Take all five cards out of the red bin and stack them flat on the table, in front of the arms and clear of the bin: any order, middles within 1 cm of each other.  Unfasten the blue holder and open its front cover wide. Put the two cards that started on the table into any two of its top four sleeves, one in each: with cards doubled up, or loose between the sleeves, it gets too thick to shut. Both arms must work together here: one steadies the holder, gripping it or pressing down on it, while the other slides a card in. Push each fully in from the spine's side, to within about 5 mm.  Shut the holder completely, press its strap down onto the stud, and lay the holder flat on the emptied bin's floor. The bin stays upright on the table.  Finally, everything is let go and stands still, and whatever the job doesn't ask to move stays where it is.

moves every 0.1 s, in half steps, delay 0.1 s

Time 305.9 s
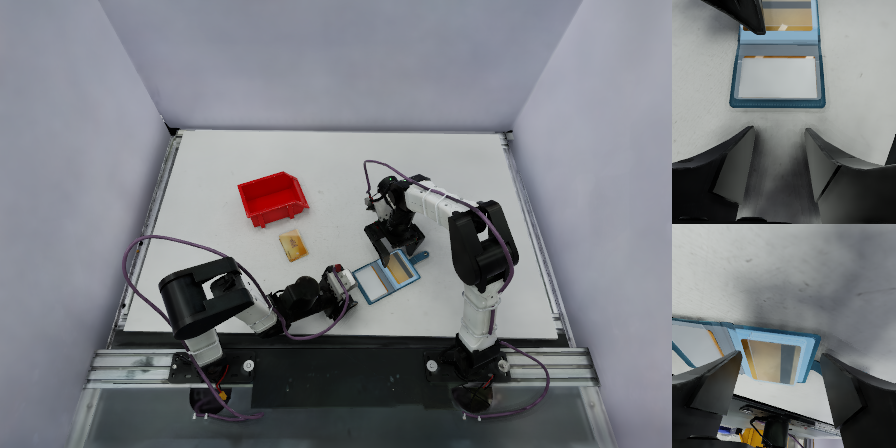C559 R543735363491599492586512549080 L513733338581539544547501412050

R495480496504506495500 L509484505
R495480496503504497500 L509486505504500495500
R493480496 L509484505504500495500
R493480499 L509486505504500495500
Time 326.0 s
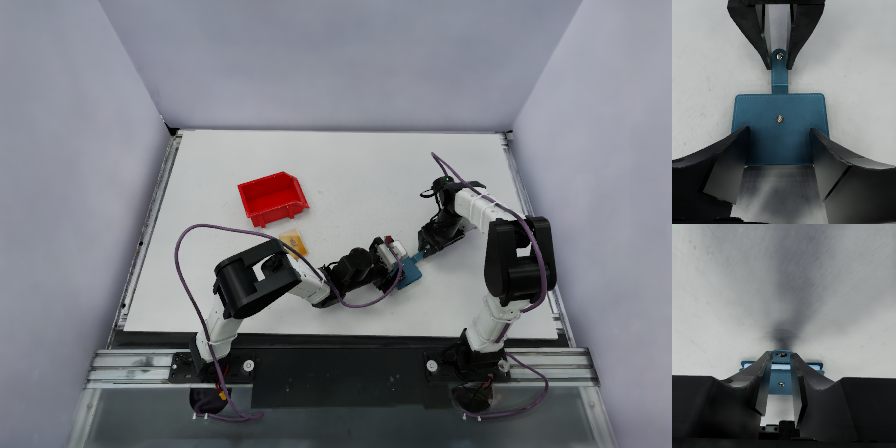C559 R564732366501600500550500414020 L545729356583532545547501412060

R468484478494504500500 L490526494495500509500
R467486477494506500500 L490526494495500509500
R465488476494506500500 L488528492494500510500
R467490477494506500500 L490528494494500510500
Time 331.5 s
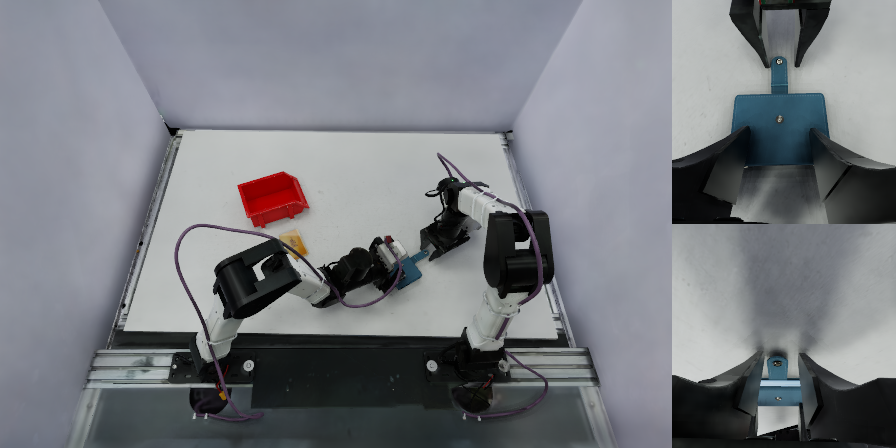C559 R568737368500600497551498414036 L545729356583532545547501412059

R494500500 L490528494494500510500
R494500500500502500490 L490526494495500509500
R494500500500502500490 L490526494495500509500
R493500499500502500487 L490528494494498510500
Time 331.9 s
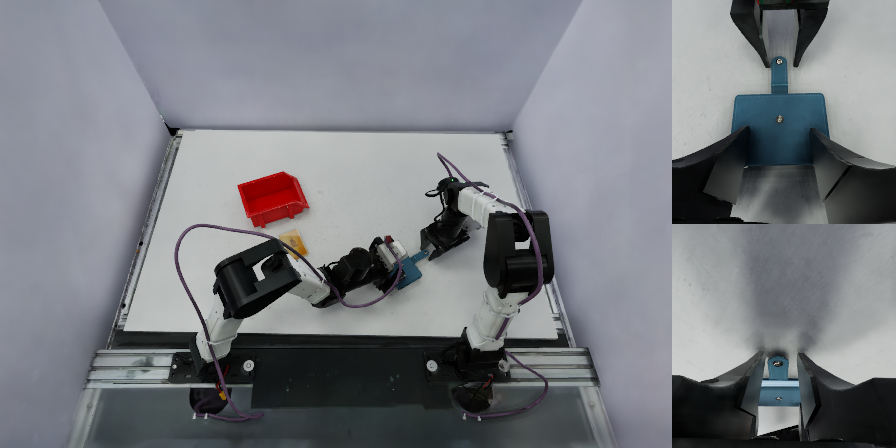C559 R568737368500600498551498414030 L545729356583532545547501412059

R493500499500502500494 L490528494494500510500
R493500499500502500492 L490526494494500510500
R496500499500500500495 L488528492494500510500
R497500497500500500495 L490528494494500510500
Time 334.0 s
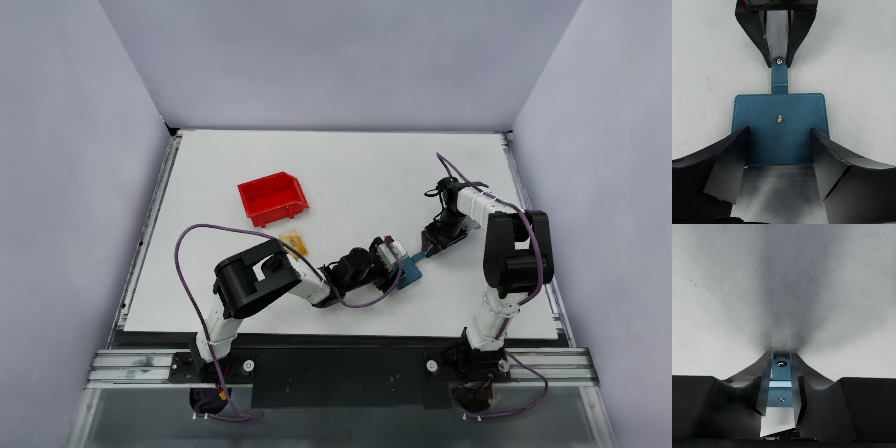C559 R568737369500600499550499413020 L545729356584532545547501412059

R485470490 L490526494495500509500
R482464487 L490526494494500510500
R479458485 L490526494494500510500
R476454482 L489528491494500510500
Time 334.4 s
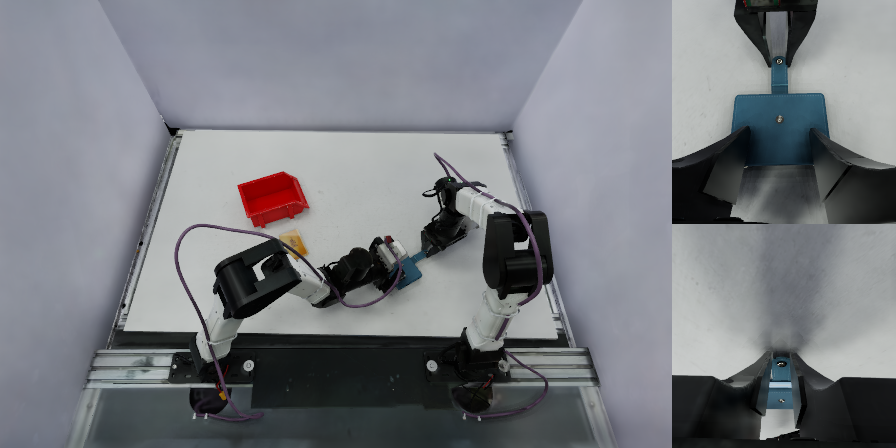C559 R568736369503600499550498414020 L545729356584532545547501412059

R470450480496500507500 L490526494495500509500
R465446476497500510500 L490526494495500509500
R460444473495500512500 L490526494494500510500
R454442471495500515500 L490528494494500510500
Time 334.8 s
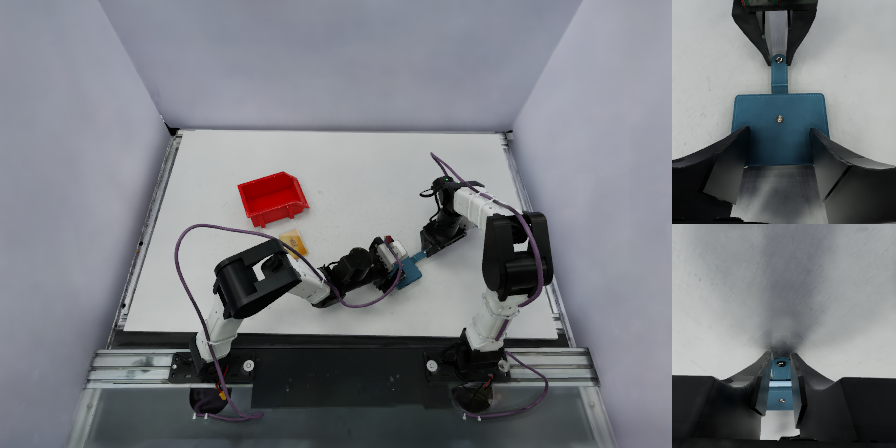C559 R568735369507600501550497413020 L545729356584532545547501412059

R449444467494498516500 L490528494494500510500
R443446465493498518500 L490526494494500510500
R437450462492498519500 L490526494494500510500
R433454459490496521500 L490526494494500510500
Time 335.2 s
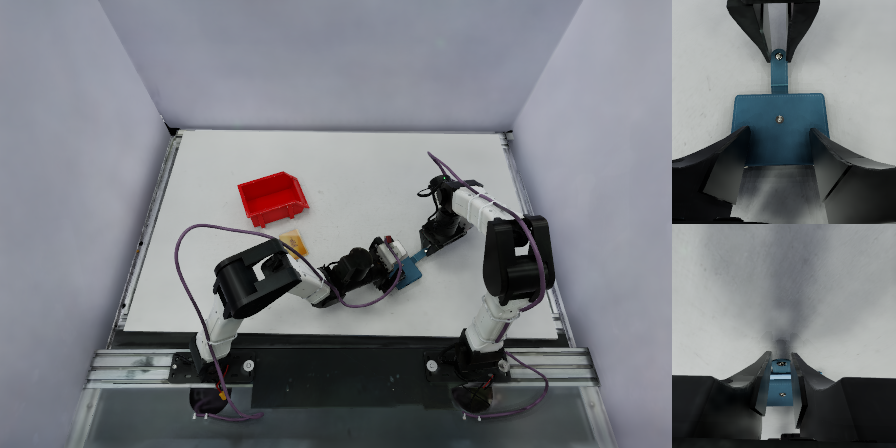C559 R567733368510599502549497413020 L545729356584532545547501412059

R428458457491496523500 L490526494495500509500
R433466459491498523500 L491526492495500509500
R437472460492498522500 L490526494495500509500
R437478460492498522500 L490528494494498510500
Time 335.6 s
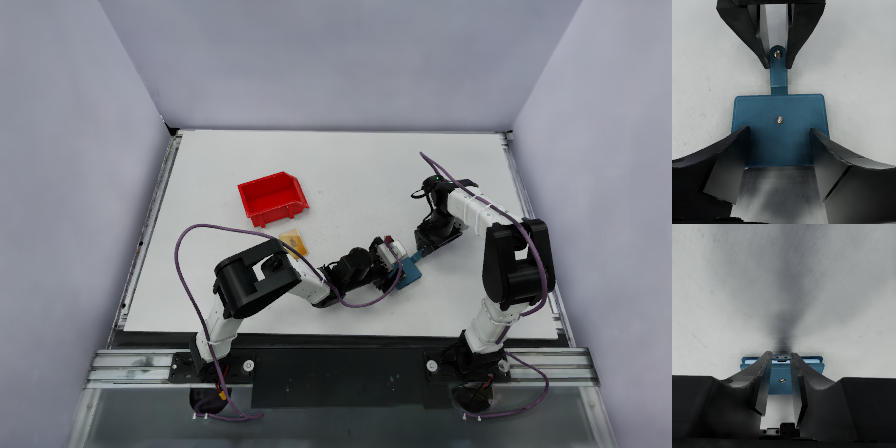C559 R563730366510600502549497413020 L545729356584532545547501412059

R439486461492498519500 L490528494494500510500
R443492462492498519500 L491526492494500510500
R446500465492498519500 L491526492494500510500
R452506467493500518500 L491526492494500510500
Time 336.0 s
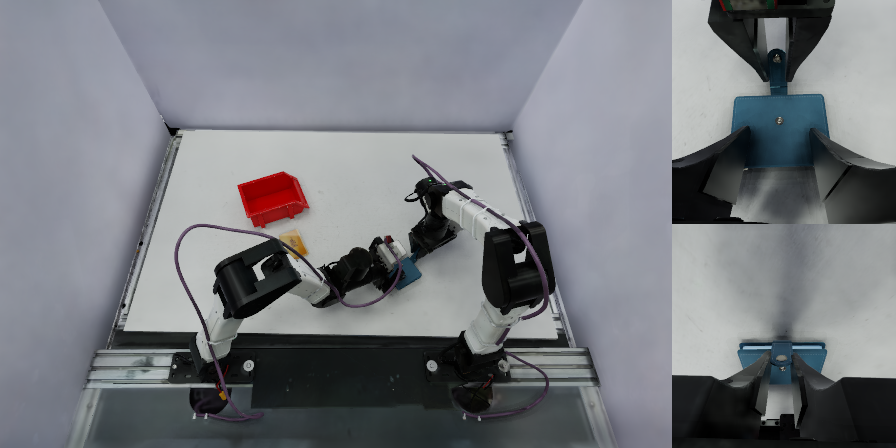C559 R558729363508600502550498413020 L545729356584532545547501412059

R461504472493500515500 L491526492495500509500
R471502478494500513500 L491526492495498509500
R480498483494500510500 L491526492495498509500
R483498486494500510500 L490526494494498510500
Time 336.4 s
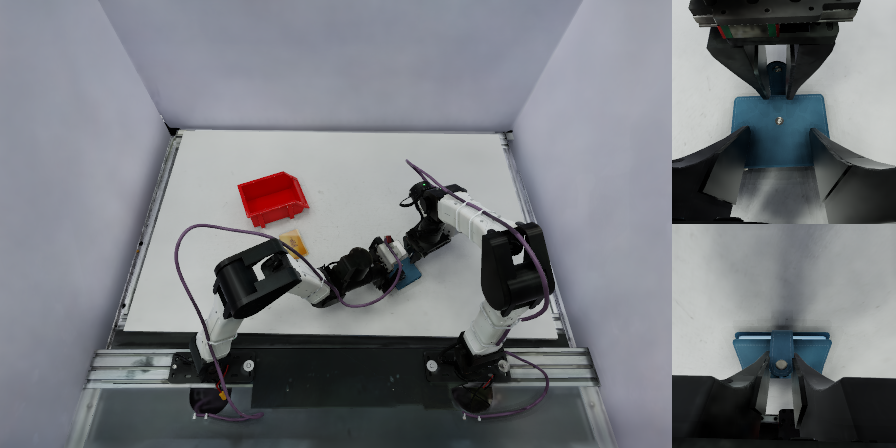C559 R554730361505600501550498414020 L545729356584532545547501412059

R485496487495500509500 L490526494494498510500
R486496486495500509500 L490526494494498510500
R488496487495500509500 L490526494495498509500
R489496488496500507500 L491526492495500509500
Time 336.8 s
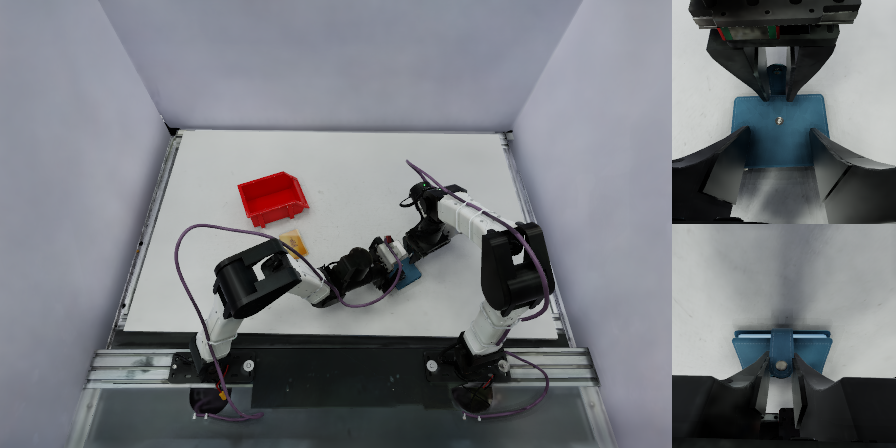C559 R554730361503600500550499413020 L545729356584532545547501412059

R494496492 L491526492495500509500
R498496493 L490526494494498510500
R501496496 L490526494494498510500
R501496496 L490526494494498510500
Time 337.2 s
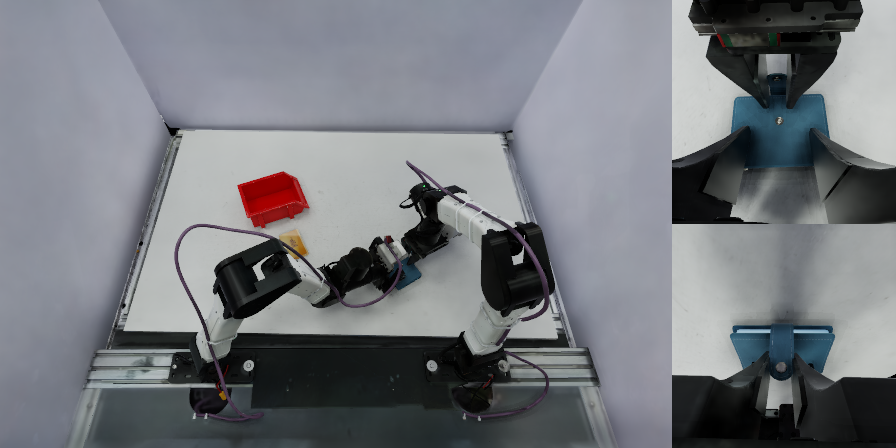C559 R552730360500600499550499413020 L545729356584532545547501412059

R503494497 L491526492495498509500
R504494498 L491526492495500509500
R504494498 L490526494495500509500
R504494498 L490526494494498510500
R500496494 L491526492494498510500
R494498492498498499500 L491526492494500510500
R489498491 L490526494495498509500
R483500489498496499500 L491526492495498509500
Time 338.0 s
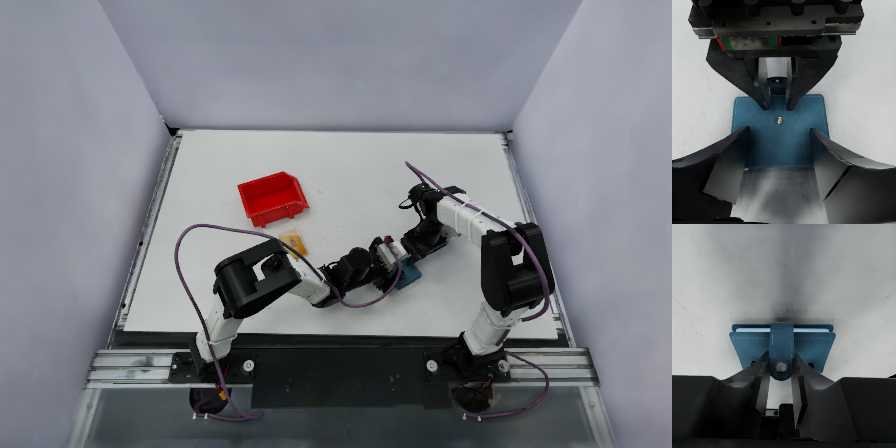C559 R552731360501600499550499413020 L545729356584532545547501412059

R486500488 L490526494495498509500
R488498490 L490526494494498510500
R492498494497500503516 L490526494494498510500
R494498495497500503516 L490526494494498510500
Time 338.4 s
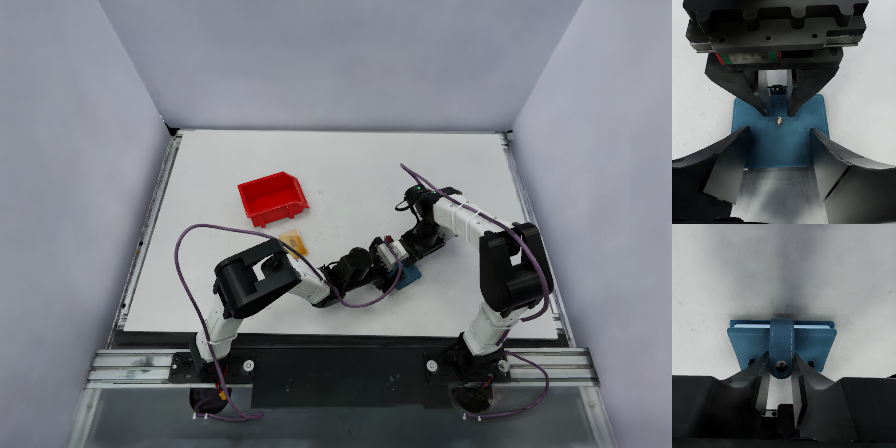C559 R550731359501600499552498414022 L545729356584532545547501412059

R497498500502500501513 L490526494495498509500
R504502514507502498500 L490526494495498509500
R521496528508502497500 L490526494495498509500
R534490537507502498500 L491526492494498510500
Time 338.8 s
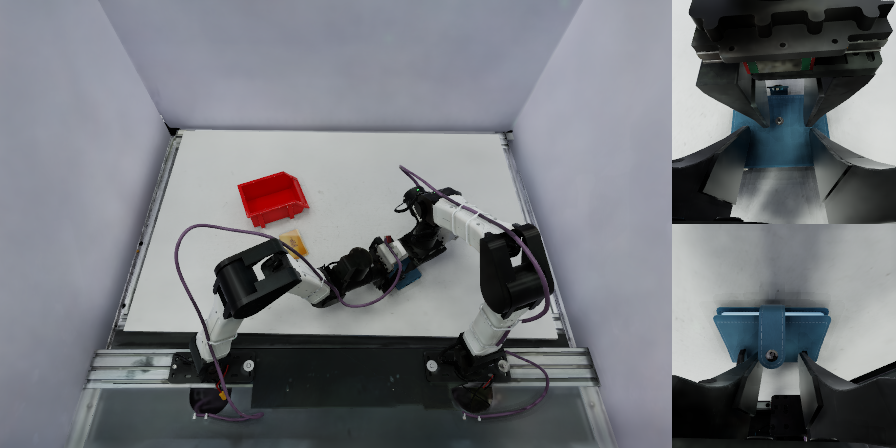C559 R549730356499600495552496415036 L545729356584532545547501412059

R548482546507502498500 L490526494494498510500
R557476551507500498500 L490526494494498510500
R557474551505496497500 L490526494495498509500
R555476547505494497500 L490526494495498509500
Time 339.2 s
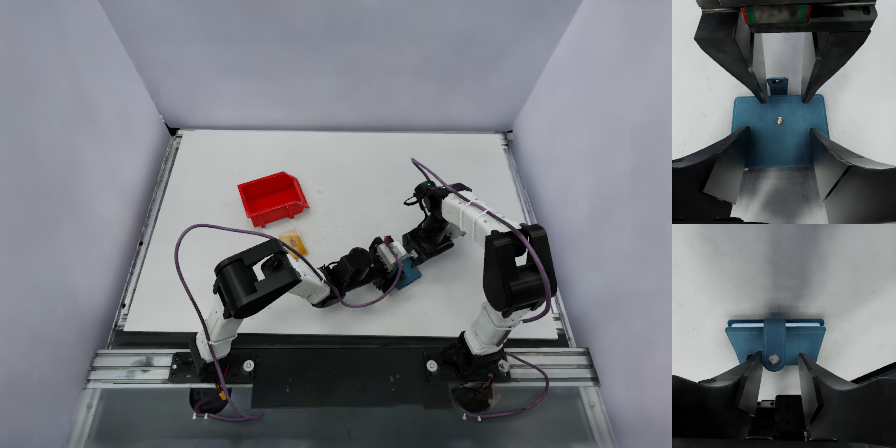C559 R554727359498600496550498413036 L545729356584532545547501412059

R540486534504494495500 L490526494495498509500
R527498523501494496500 L490526494494498510500
R515504516500494494500 L490526494494498510500
R511506518501494496500 L490526494494498510500
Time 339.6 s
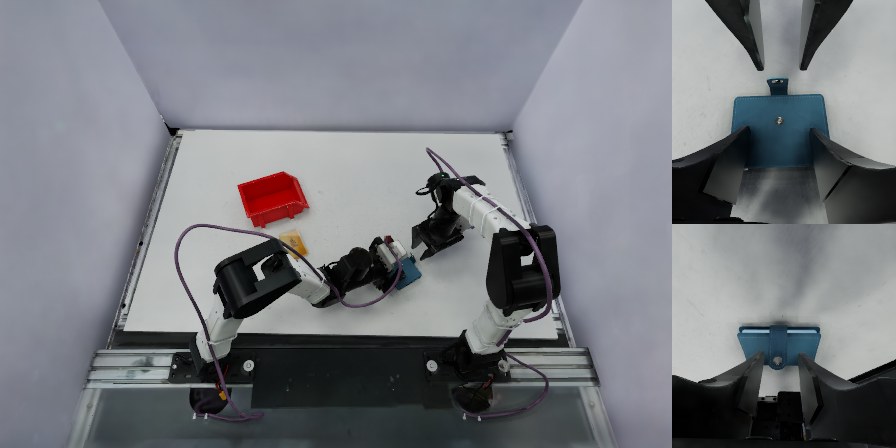C559 R559724362498600498550499413036 L545729356584532545547501412059

R509506521501496496470 L490526494495498509500
R510506522502496494470 L490526494495498509500
R509506521502498494480 L490526494495498509500
R508506512 L490526494494498510500
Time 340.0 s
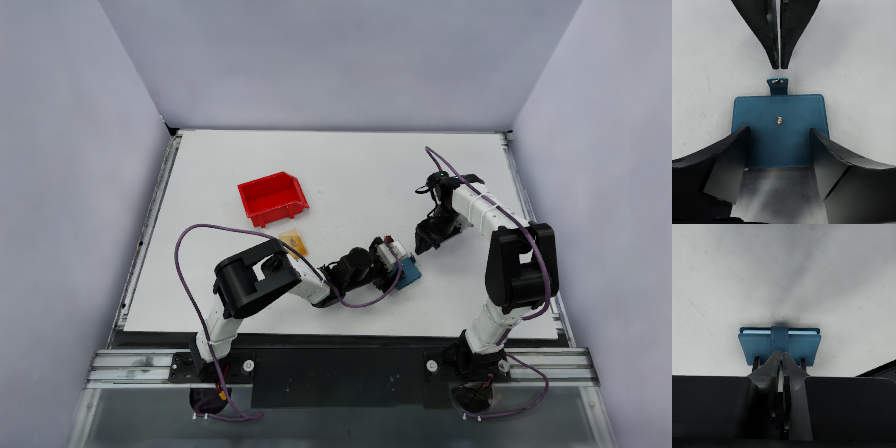C559 R559725363498600497551499414003 L545729356584532545547501412059

R492504501 L490526494494498510500
R477502491 L490526494494498510500
R463504484 L490526494495498509500
R454506477 L490526494495498509500
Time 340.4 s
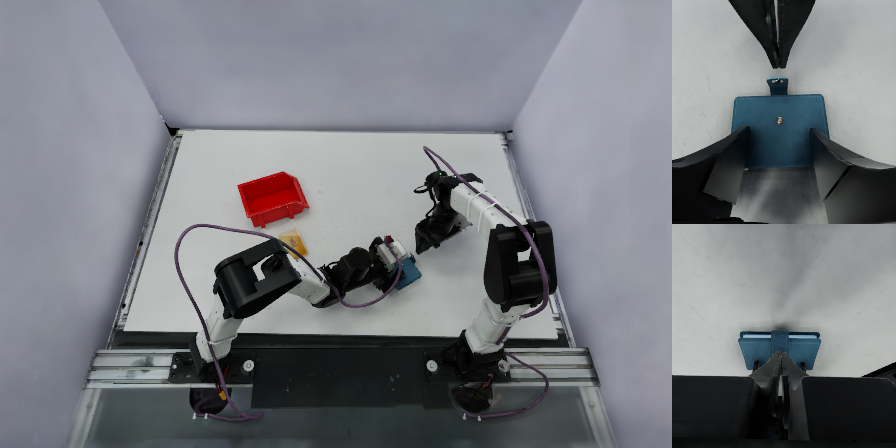C559 R559725364500600497553498415003 L545729356584532545547501412059

R454510471 L490526494495498509500
R456514468502506501500 L490526494494498510500
R459518471503508503500 L490526494494498510500
R459522471503508503500 L491526492494498510500
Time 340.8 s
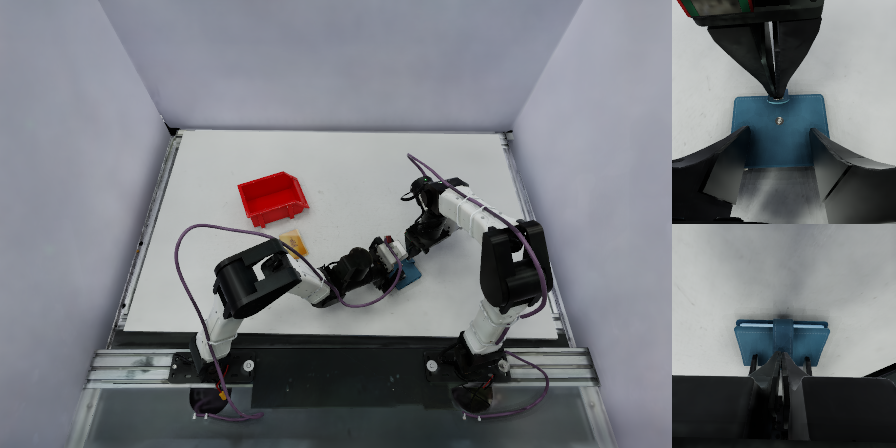C559 R553727361502600497554497416003 L545729356584532545547501412059

R465516476500506506500 L490526494495498509500
R473510479499506507500 L490526494495498509500
R482502484499506507500 L490526494495498509500
R489502488500506506500 L490526494494498510500
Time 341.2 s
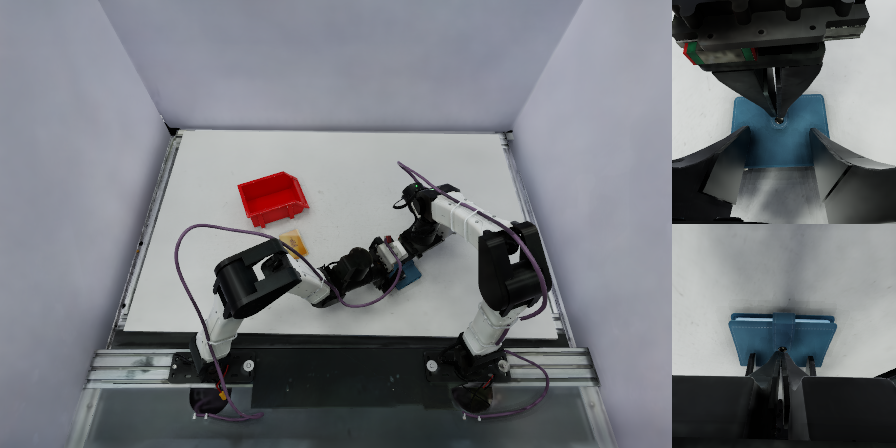C559 R550729359503600498554497416003 L545729356584532545547501412059

R489502488500506506500 L490526494494498510500
R489502488500506506500 L490526494494498510500
R491498489500504506500 L490526494495498509500
R491494495 L490526494495498509500
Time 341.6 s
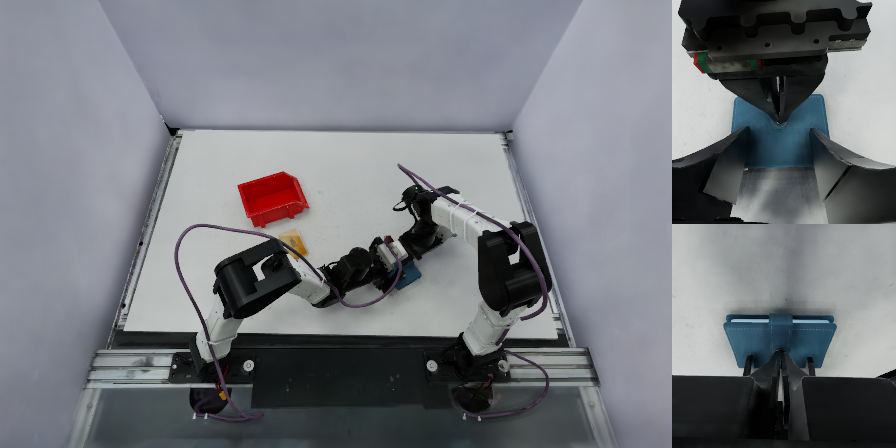C559 R549731358502600497552497415003 L545729356584532545547501412059

R494492500 L491526492495498509500
R497496500 L490526494494498510500
L490526494494498510500
L490526494494498510500
